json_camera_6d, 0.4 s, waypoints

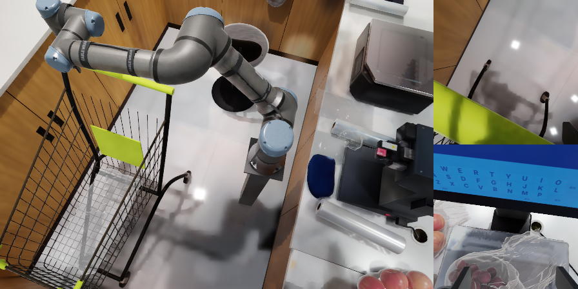R 413 615 428, 47 44 76, -22 90 -39, 87. L -523 -312 1110, 0 40 92, 98 -16 7, 88. Camera 1048, 0 -40 -92
{"right": {"position": [0.413, 0.615, 0.428], "rotation": [0.856, -0.015, -0.517, -0.218, 0.896, -0.387], "gripper": 0.087}, "left": {"position": [-0.523, -0.312, 1.110], "rotation": [-0.179, -0.904, 0.389, 0.984, -0.165, 0.071], "gripper": 0.088}}

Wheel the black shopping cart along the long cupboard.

{"right": {"position": [0.413, 0.615, 0.428], "rotation": [0.856, -0.015, -0.517, -0.218, 0.896, -0.387], "gripper": 0.087}, "left": {"position": [-0.535, -0.299, 1.106], "rotation": [-0.177, -0.902, 0.394, 0.984, -0.161, 0.073], "gripper": 0.088}}
